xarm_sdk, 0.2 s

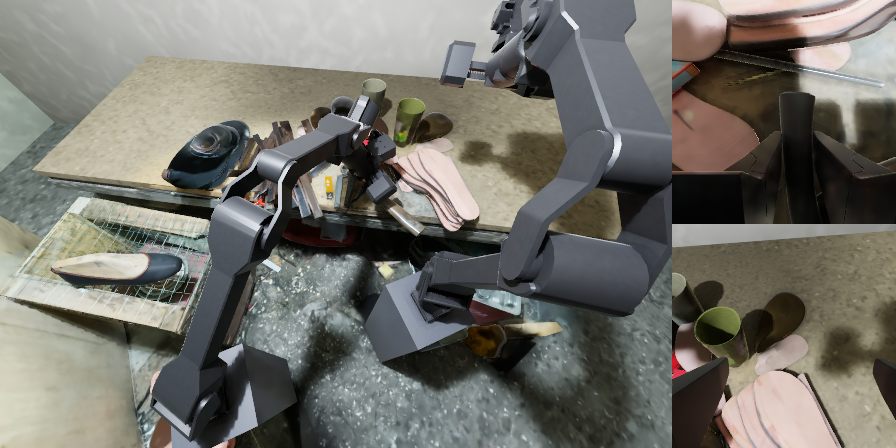R 288 -438 280, 61 -46 -65, -60 -80 0, 85. L 321 -262 33, 0 -55 -83, -100 -4 2, 15. Camera -54 6 555, 48 -19 -86, -37 -93 0
right.set_servo_cartesian([287.9, -438.4, 279.6, 180.0, -49.3, -36.9])
right.set_gripper_position(839)
left.set_servo_cartesian([321.1, -262.3, 33.4, 178.5, -33.4, -87.1])
left.set_gripper_position(145)

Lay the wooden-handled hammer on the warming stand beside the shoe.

right.set_servo_cartesian([288.0, -438.4, 279.6, 180.0, -49.2, -36.8])
right.set_gripper_position(846)
left.set_servo_cartesian([321.5, -254.7, 64.8, 179.1, -34.2, -87.5])
left.set_gripper_position(0)
